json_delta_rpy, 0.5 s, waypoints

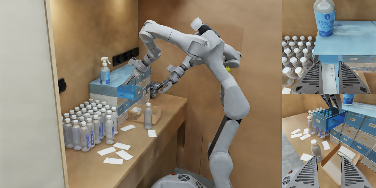R 260 -302 262, 67 36 -65, 48 -88 0, 77. L 512 -200 335, 64 -20 -75, -29 -96 1, 56. Camera 124 1776 991, 13 -93 -34, -99 -14 0

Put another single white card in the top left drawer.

{"right": {"position": {"x": -0.2, "y": 0.0, "z": -0.1}, "rotation": {"roll": 0.0, "pitch": 0.0, "yaw": 0.1}}, "left": {"position": {"x": 2.5, "y": 3.3, "z": 22.4}, "rotation": {"roll": 0.3, "pitch": -0.1, "yaw": 0.2}, "grip": 0.47}}
